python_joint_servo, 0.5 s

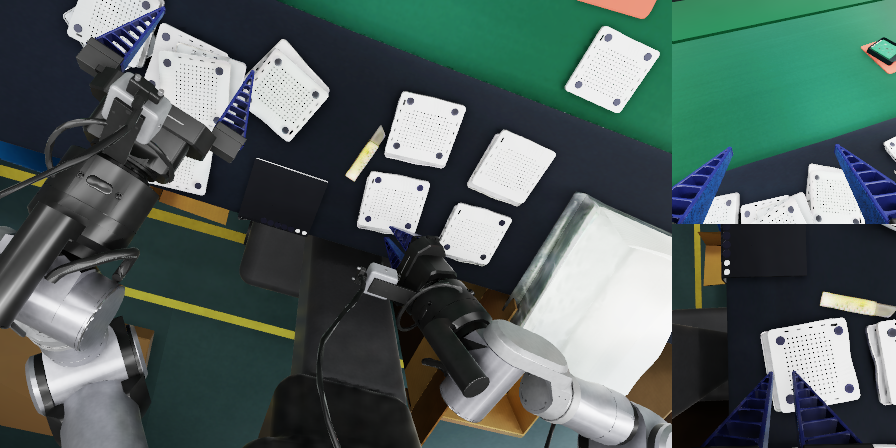R joints -36 -42 65 -124 -41 70 -98, 200 -10 54, 1 43 -90, 100 -2 1, 21. L joints -2 29 22 -126 48 74 103, 432 313 229, 76 -24 -60, -29 -96 0, 103. Camera 543 210 751, -45 -16 -88, 33 -95 1
right.servo_j([-0.637, -0.727, 1.143, -2.160, -0.724, 1.217, -1.715])
right.gripper.move(0.021)
left.servo_j([-0.035, 0.506, 0.390, -2.196, 0.838, 1.289, 1.793])
left.gripper.move(0.103)

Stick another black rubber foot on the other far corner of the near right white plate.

right.servo_j([-0.656, -0.257, 1.307, -1.924, -0.471, 1.346, -1.530])
right.gripper.move(0.022)
